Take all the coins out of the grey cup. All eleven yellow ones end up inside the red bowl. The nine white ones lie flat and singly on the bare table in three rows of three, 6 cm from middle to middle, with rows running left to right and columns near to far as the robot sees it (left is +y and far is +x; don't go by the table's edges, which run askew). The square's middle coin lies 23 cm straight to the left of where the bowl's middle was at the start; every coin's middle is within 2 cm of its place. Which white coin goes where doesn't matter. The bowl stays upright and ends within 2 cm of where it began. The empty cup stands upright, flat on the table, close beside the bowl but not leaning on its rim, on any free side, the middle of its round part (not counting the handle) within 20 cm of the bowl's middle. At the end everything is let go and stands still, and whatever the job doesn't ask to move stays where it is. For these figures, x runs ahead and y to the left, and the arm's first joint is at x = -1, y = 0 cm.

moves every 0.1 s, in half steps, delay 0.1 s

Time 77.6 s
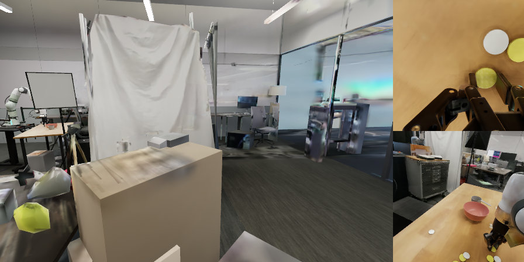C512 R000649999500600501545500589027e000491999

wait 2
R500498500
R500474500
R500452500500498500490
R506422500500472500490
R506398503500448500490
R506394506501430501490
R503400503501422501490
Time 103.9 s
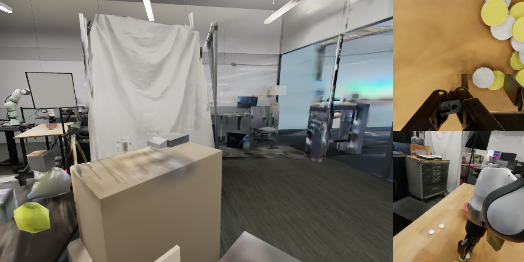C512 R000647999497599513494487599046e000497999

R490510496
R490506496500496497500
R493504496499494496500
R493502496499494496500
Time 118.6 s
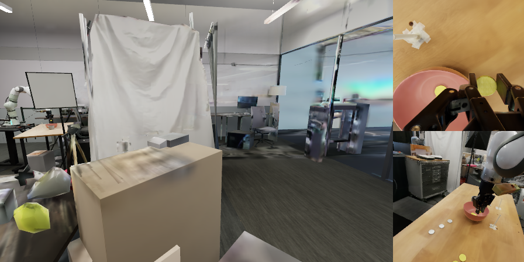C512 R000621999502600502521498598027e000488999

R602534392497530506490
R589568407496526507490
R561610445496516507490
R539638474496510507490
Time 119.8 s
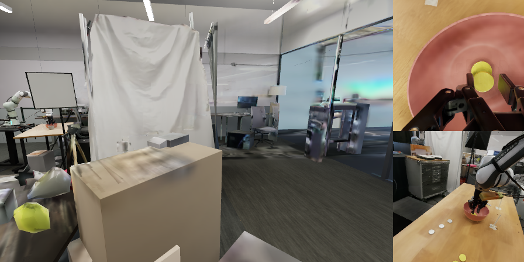C512 R000642999501600500537500593037e000509999

R503482500
R501452499
R496406510499506501500
R484366518499510501500
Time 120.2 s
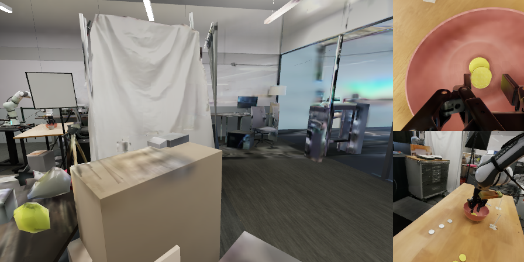C512 R000640999500600501537499593040e000508999

R452384560497530503500
R421418600496550504500
R395466628494558506500
R381500638494558506500e429440553
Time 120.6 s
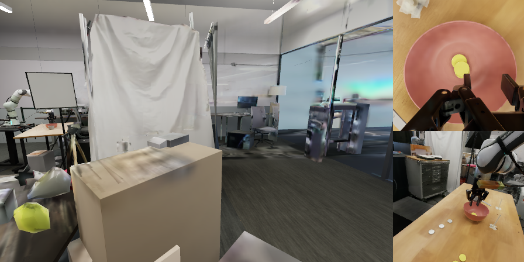C512 R000626999501600503550497587040e000500999

R382514634493550501500e435450548
R388518623492542500500
R391516620493534498500
R394514620494530497500
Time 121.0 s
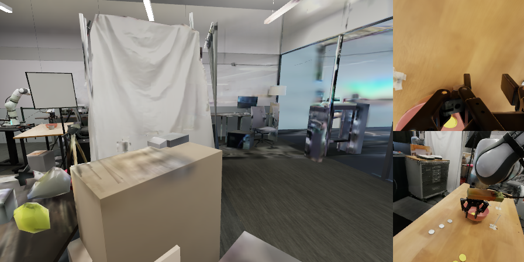C512 R000629999499600502568500573040e000495999

R395512622494528497505
R396512623496526498505
R407530611496524498505
R417548596497522497500
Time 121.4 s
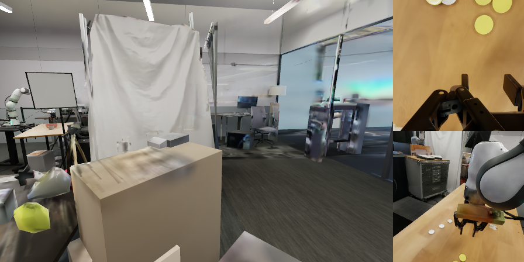C512 R000634999498600501577501564045e000494999

R442566558497518497500
R464578526497514497500
R486566502497510497500
R496548493497508497500
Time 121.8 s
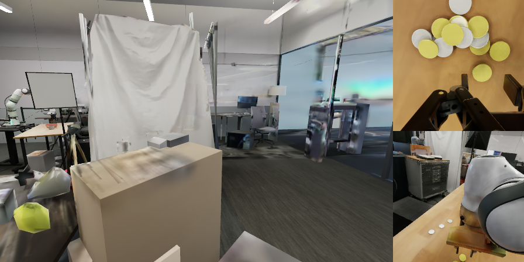C512 R000642999498600501580501560046e000496999

R500530494497508497500
R503516500500508497500
R504512504500506497500
R501510504500506497500
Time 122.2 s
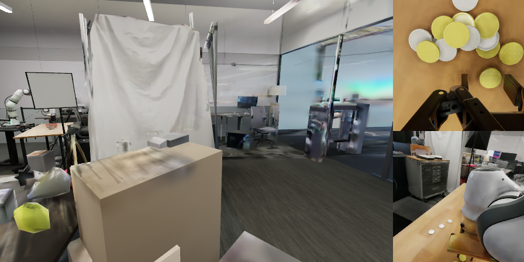C512 R000648999499600500581501559046e000499999

R501508504
R501506504
R501504504
R501504504500506497500
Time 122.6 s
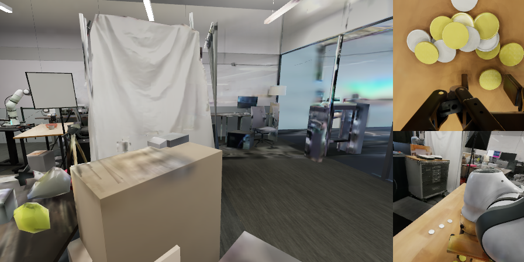C512 R000649999499600500581501559046e000499999

R500504503500506497500
hold
hold
hold
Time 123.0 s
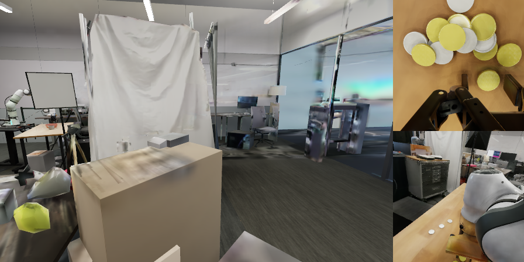C512 R000649999500600500582500558046e000500999

hold
hold
hold
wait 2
R499498499500500500460
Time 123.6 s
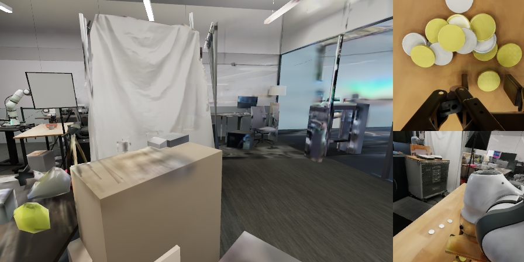C512 R000649999500600500582500557046e000500999

R499498499500500500460
R500498500500500500460
R499500499499500501466
R496496498499500501474
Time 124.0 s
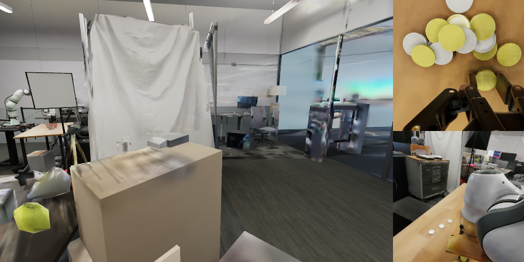C512 R000649999500600500582500557027e000500999

R497496497499500501474
R497496497499500501474
R497496497
R497496497
R497496497
R497496497
R497494497
R497494497
R497462497499492501490
R497430497500484500490
R499410493500452500490
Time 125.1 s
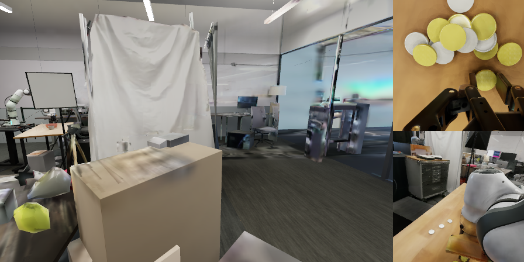C512 R000648999500600500582500557027e000499999

R496404484501422501490
R492414477501400501490
R492426472501392501490
R494444476501402501490
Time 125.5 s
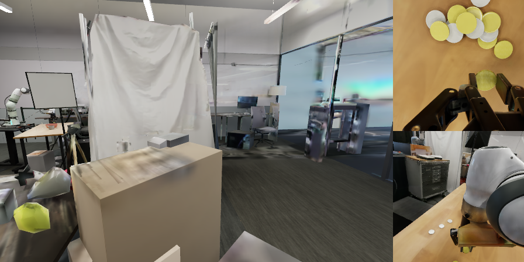C512 R000635999500600499557501582027e000492999

R495456480501416501490
R495472489501444501490
R497484494501464501490
R497490497501480501490
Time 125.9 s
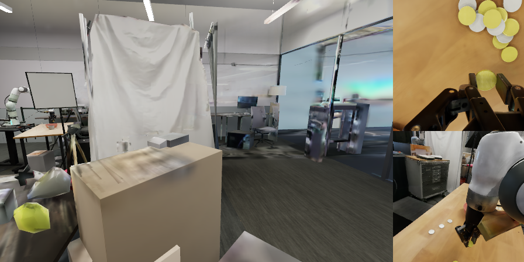C512 R000629999500600499525501597027e000488999

R500494497500486500490
R501496499501488499490
R503494497501490499490
R503494497501492499490
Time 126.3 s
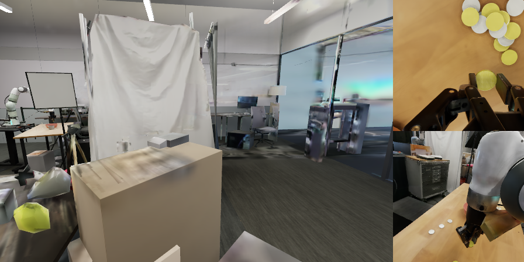C512 R000629999499600499520501598027e000487999

R503494497
hold
hold
hold
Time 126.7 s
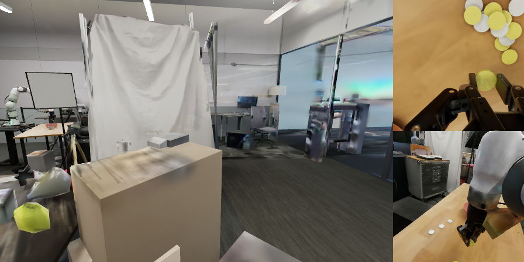C512 R000628999499600500517500599027e000487999

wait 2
R503502500
R503502500
R522500474
R540498446500498500490
R569494404
R591490375500494500490
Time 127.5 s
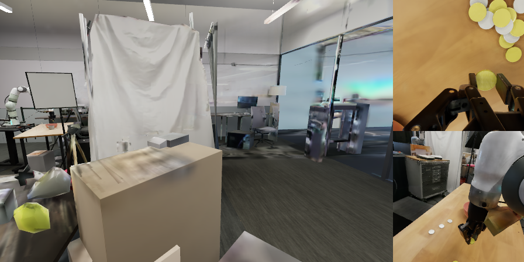C512 R000628999500600500517500599027e000487999

R605488358500492500490
R608492356500492503490
R610498363500492506490
R611502367500492506490
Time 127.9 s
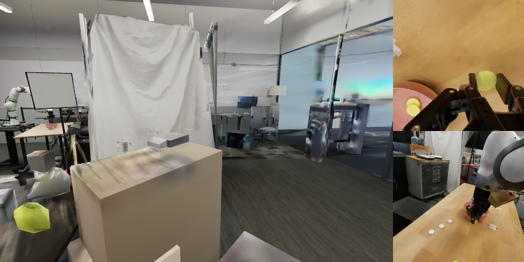C512 R000624999502600500513500599027e000488999

R614506373501492504490
R615508374501492504490
R612524380503492506490
R610540384503492506490
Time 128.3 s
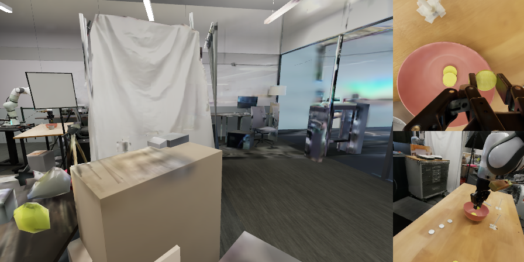C512 R000621999502600498509501600027e000493999

R585584424504494504490
R560624462504498504490
R537634498504498504490
R529628516
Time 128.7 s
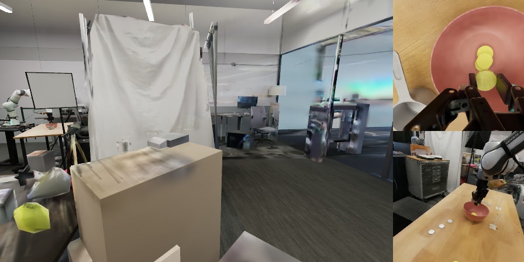C512 R000630999500600498506502600027e000502999

R528588521
R526550516
R524522510506502497514
R521510510506502497514
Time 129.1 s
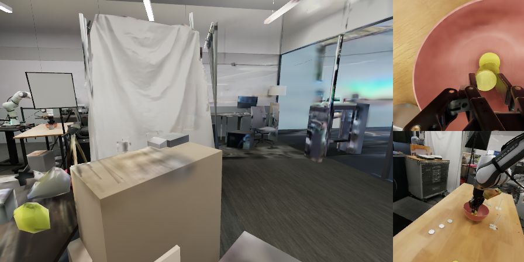C512 R000642999499600498505503600027e000510999

R517508509504502499514
R511510506503502500507
R507478504
R501442501
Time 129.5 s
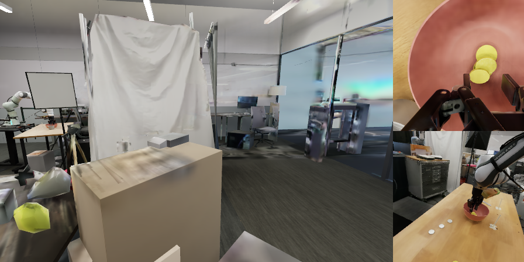C512 R000642999501600499506501600041e000511999

R487398521501498501500
R468364542501496504500
R433392586500490506500
R402434623498486504500
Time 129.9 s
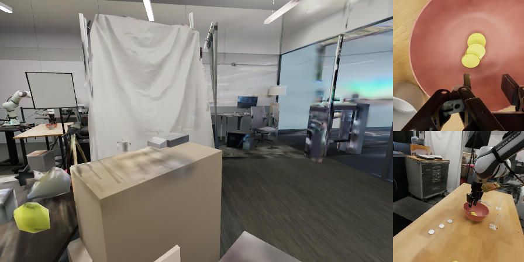C512 R000631999502600501505499600041e000507999

R379482646496486504500
R369510652494488506500
R372520650493494504500
R376518643493498501500
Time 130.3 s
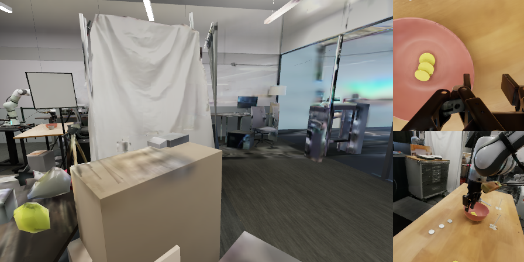C512 R000627999500600503496497600041e000498999

R382514637493498498500e445458535
R383512636493500498500e450462534
R385510634493500498505
R388510634496500498505
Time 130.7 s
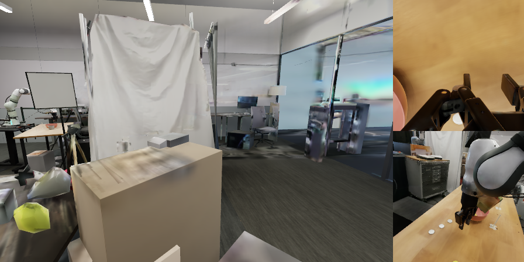C512 R000632999499600502493498600041e000495999

R396524626494500497505
R404540616494500497500
R429562573494502497500
R455580537494502497500
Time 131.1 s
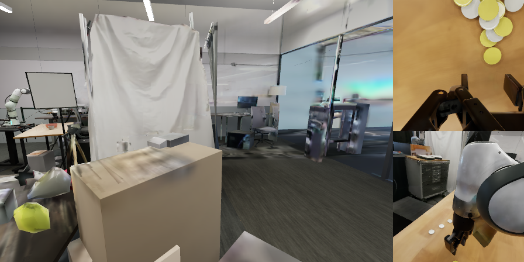C512 R000636999499600503490497599046e000495999

R480574505493504498500
R493558490493504498500
R499536490494504497500
R503520494496504498500
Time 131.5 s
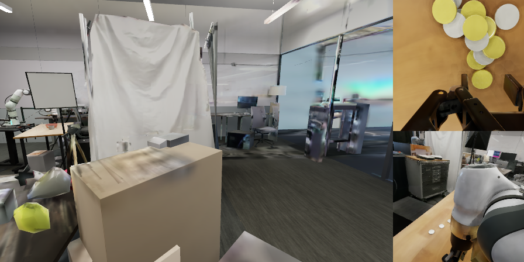C512 R000646999499600502490498599046e000499999

R503512494496504498500
R502510496
R502508496
R499506496
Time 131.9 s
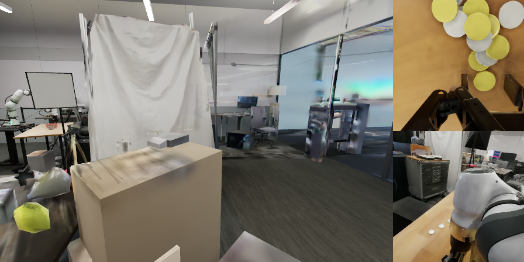C512 R000648999499600501490498600046e000500999

R499506496
R499504496
R499504496
R499504496
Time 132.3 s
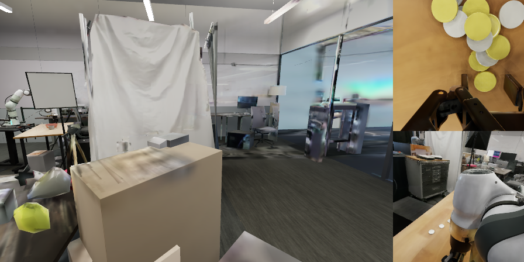C512 R000648999499600501491499600046e000501999

R499502499
hold
hold
hold
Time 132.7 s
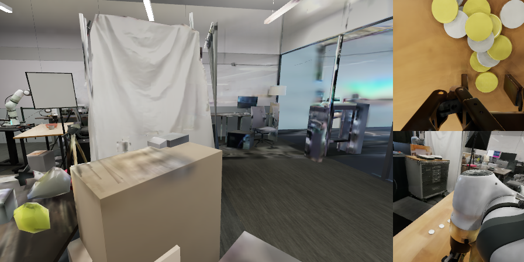C512 R000649999499600500492500600046e000501999

hold
R497498500500500500460
R497496500500500500460
R497496500500500500460
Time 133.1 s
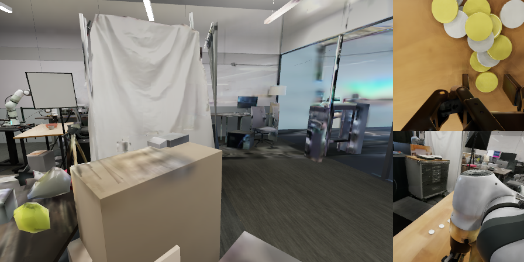C512 R000649999499600500492500600039e000501999

R497496500500500500466
R497472500500500500474
R499448499500500500474
R496414484500500500474
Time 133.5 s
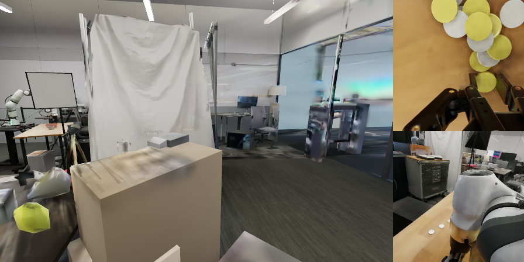C512 R000648999500600500492500600027e000500999

R492384469
R484384454
R479394449
R474428458
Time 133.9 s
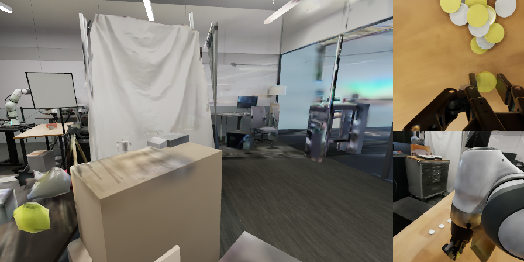C512 R000636999501600500493500600027e000494999

R474458470
R476480478
R479490484498496504490
R485492487
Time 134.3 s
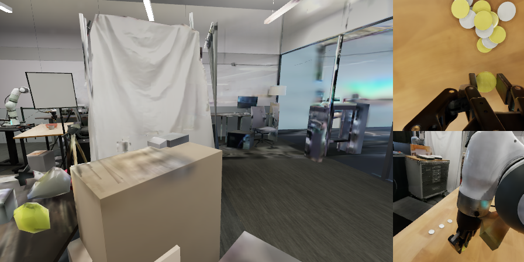C512 R000630999501600500494500600027e000490999

R493492490
R499492496
R501494499
hold
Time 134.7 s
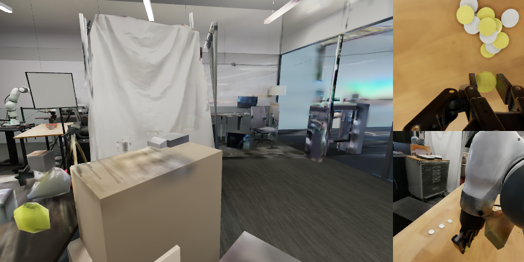C512 R000629999500600500492500600027e000489999

hold
hold
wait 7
R515500475500504500490
R530496450500508500490
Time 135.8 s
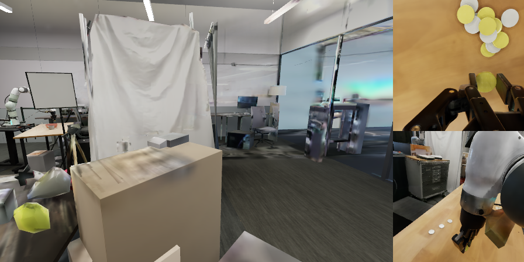C512 R000629999500600500492500600027e000488999

R550492408500514500490
R565486380501520501490
R577480363503522500490
R581478362503524500490
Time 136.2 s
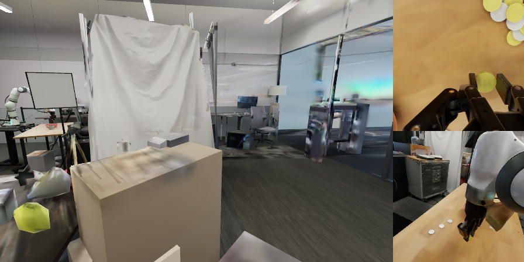C512 R000628999500600498499502600027e000488999

R581478368504524502490
R580480372504526502490
R582484375504526502490
R587488373504524502490
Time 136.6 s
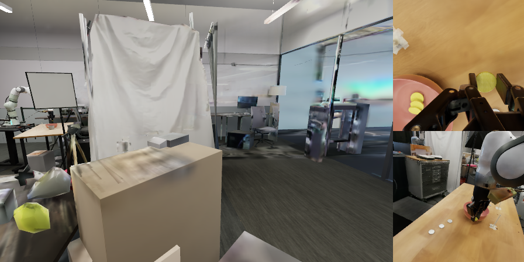C512 R000623999500600498512501599027e000489999

R589494374503524500490
R591498372503524500490
R585530389503522500490
R576562406504518502490
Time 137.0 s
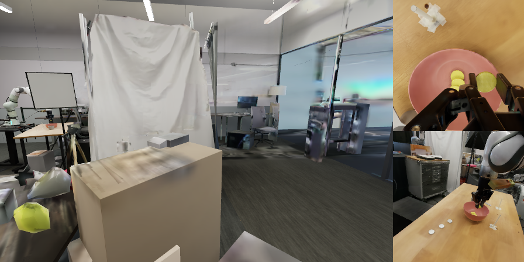C512 R000620999500600499524501597027e000492999

R557602446504512502490
R540630478504506502490
R532628502
R529614513
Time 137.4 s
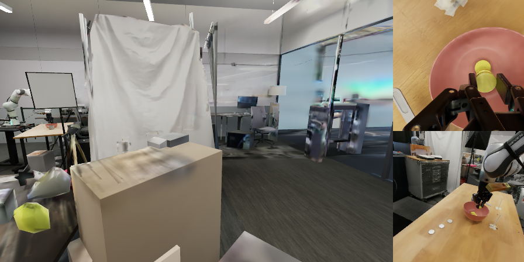C512 R000632999498600499530501595027e000500999

R528574512
R527540508503502494490
R527516505503502494514
R524504505504502496514
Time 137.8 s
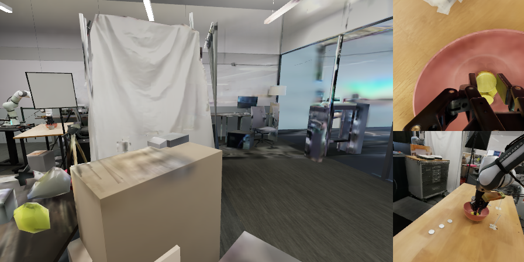C512 R000643999498600498529502596027e000507999

R521504505504502496514
R515506505504502496507
R511476503
R508444503
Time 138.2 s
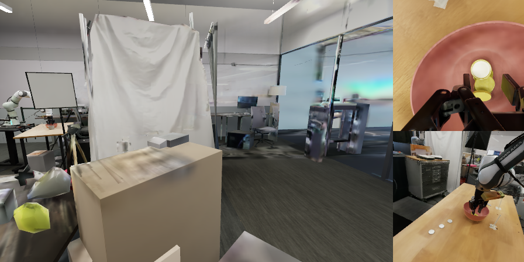C512 R000642999499600499530501595041e000507999

R492402521501508499500
R472366537501514501500
R432390579500532503500
R395428613498548504500
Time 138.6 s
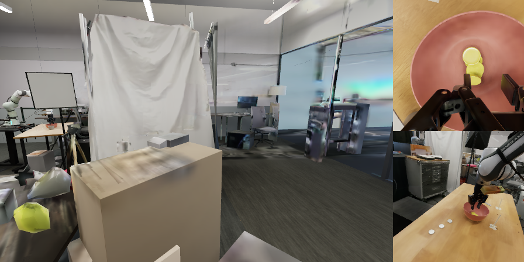C512 R000631999501600501533499594040e000503999

R368474637498550504500
R356504642496548504500
R359512637496538501500
R364512630497530500500
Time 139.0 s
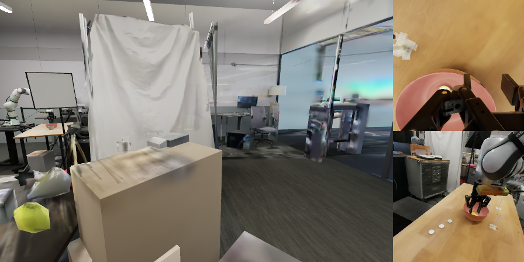C512 R000627999499600502552499586040e000494999

R368508625497524500500
R371504623496522498500
R372502624497520497500
R375504627497520497500e439468525
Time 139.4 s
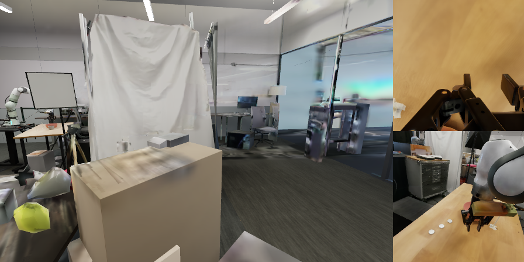C512 R000631999499600501560500580040e000490999

R375504627497518497505
R377504626497518497505
R388522615497518497505
R397538604497516497500
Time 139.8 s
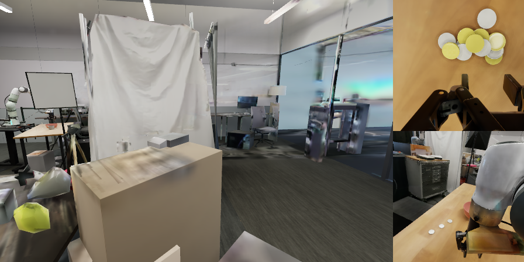C512 R000634999499600501566500575045e000488999

R428560566496512498500
R457578533496510498500
R483572505496508498500
R496558496497508497500
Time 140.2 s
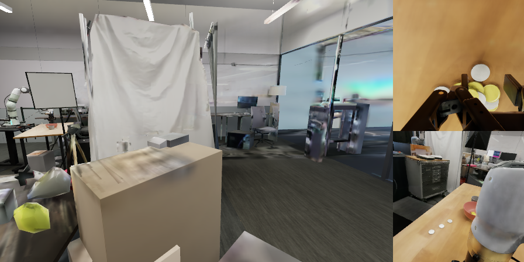C512 R000642999499600501569500573046e000490999

R500538497499506499500
R501522504500506500500
R500514506501506499500
R500510508
